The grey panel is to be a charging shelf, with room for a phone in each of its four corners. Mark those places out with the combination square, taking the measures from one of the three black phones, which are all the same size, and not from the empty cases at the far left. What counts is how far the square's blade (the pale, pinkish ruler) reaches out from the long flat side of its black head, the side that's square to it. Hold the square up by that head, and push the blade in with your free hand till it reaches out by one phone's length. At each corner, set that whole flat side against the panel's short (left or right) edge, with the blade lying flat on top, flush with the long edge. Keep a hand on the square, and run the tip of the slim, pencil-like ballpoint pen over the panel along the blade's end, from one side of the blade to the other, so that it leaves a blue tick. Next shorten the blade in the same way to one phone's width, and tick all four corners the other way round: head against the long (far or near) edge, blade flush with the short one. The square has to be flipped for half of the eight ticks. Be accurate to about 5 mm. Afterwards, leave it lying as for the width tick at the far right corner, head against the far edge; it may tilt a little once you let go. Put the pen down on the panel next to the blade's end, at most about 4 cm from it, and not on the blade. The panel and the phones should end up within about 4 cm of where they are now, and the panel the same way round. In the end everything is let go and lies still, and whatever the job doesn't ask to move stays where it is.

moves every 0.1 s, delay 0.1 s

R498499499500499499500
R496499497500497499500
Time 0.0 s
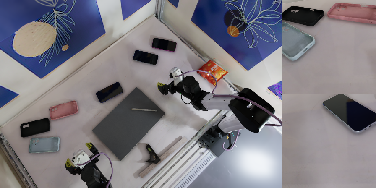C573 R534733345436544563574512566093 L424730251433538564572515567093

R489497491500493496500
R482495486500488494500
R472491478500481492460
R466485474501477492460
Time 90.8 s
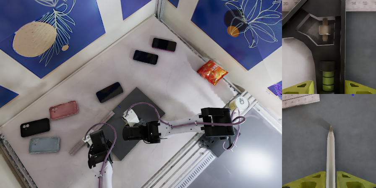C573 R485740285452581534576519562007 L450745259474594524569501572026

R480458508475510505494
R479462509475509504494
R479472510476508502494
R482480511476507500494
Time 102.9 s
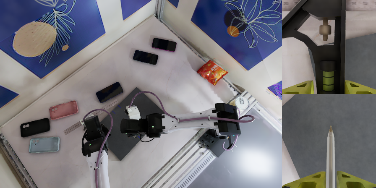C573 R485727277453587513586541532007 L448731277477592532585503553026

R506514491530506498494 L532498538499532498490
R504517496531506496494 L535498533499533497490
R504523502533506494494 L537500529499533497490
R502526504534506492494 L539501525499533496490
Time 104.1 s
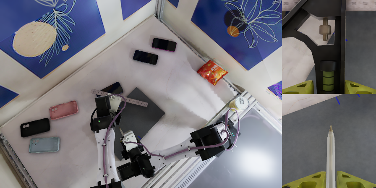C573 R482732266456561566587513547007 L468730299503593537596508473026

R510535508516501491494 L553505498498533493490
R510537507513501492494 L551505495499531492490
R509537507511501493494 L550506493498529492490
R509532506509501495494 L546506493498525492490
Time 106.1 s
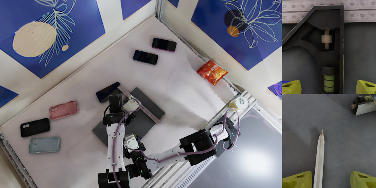C573 R486741268460554574587497549033 L486741300520593532572508432050

R524444501498481494500 L514504489496503494500
R518458499497483494500 L509500491496502496500
R517462497496480493500 L508492491496502496500
R518465497495477491500 L508484491496502496500
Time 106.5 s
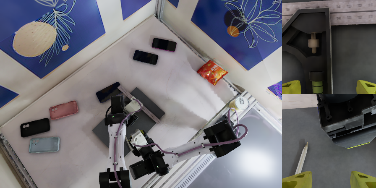C573 R495726271454555569579491560033 L488742299522592531572506430050

R522466499494473490500 L508476491497501496500
R519464499494472491500 L507469490498500496500
R514470501494471491500 L504470484501496496500
R511478502494470490500 L501470480504492496500
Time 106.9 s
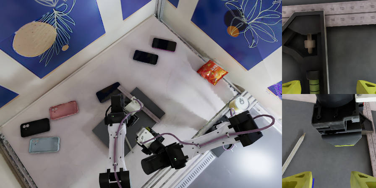C573 R503717272446562557563485576033 L489740298524593529571503430050

R509485502494469489500 L499474472508485494500
R507487500494468490500 L496480474511480494500
R503487499494467491500 L494486477514476493500
R501488498493467492500 L492485485516473494500
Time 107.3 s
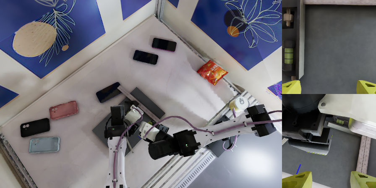C573 R507714276443571542541480589033 L490737286525591534578502437050

R498489499493466493500 L490484490518471495500
R497490499493466493500 L487482495519470496500
R495490499493465493500 L486483497519469497500
R493488498493465493500 L486483498519469497500
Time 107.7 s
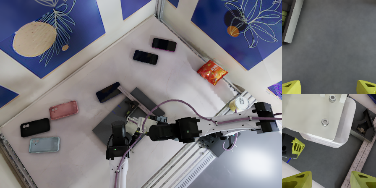C573 R508715282444579526516480597033 L489738277519586548591503458050

R486486498493464494517 L488483500519469498483
R482491498493464493517 L487482500519469498483
R481500499493464492509 L486482502520468499491
R482505500492464492500 L485481501520467499500
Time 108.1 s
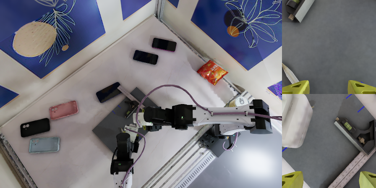C573 R504715287448585510489482598049 L489739272508579560598505481034

R479508501492465492500 L485482502520467499500
R476511503491465493500 L484481502520466499500
R475515502491467494500 L483480503520467499500
R477518502491469494500 L482480503520468500500
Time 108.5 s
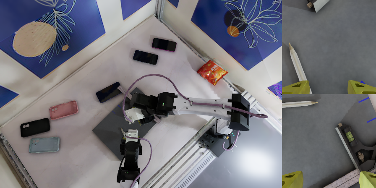C573 R496722293459591495461487591049 L489740269492572568600505506034

R485509497491475497500 L482479505518474500500
R486508496491478498500 L483481504517475500500
R487507496491481499500 L484483503515477500500
R488504496491485500500 L486487501512481500500
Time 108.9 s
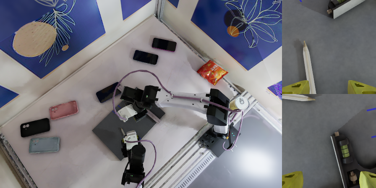C573 R489729297468594486442492581049 L487738269478564573597504525034

R491507496491487499500 L486492500510482500500
R494505495491489499500 L486495499509484501500
R492502495491490501500 L488498499508486501500
R495503493491492501500 L489501498506488501500
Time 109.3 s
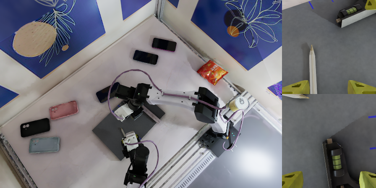C573 R486735299473595483434495575049 L486737269471559575593501536034

R497502492491494501500 L489502499506489501500
R497500492491495502500 L490502500505490501500
R496499492491496502500 L490502499505491501500
R496496492491497503500 L491500500505492501500
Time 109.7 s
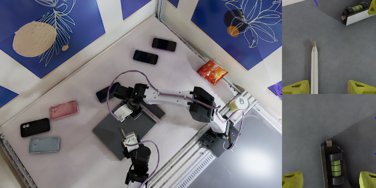C573 R485739299476595482431496572049 L486739269467558574592501540034

R495497493491497503500 L491501500505493501500
R495497493491498504500 L492503500504494501500
R495497493491498504500 L492503499504494501500
R495495492491498504500 L492500499504494501500
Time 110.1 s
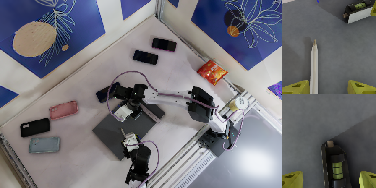C573 R486740299477595481431497572049 L485741269466558574591501541034

R496495492491498504500 L492498500504494501500
R496495492491498504500 L492496500504494501500
R496495492491498504500 L492497499503494501500
R496495492491498504500 L492497499503494501500
